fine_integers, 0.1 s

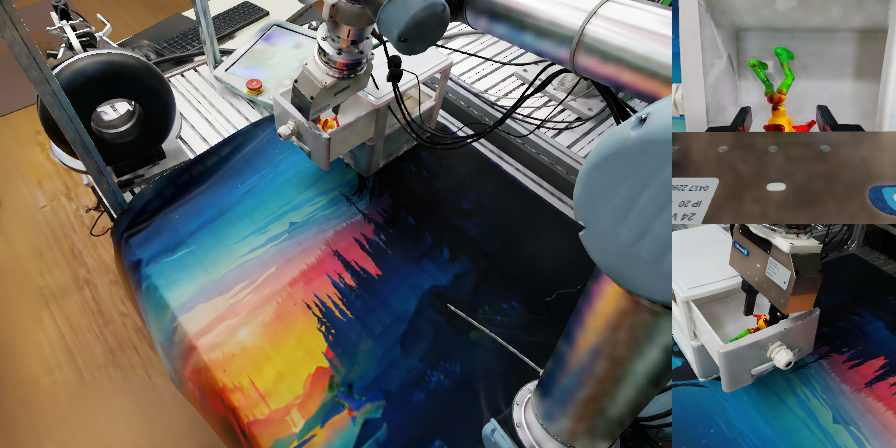R 659 -8 160, 23 1 -97, 4 -100 0, 54. Camera 150 409 713, 43 -39 -81, -64 -77 3
65902,-810,15966,-31158,-551,-3624,5382

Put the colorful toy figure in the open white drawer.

65907,-790,17179,-31158,-551,-3621,5452
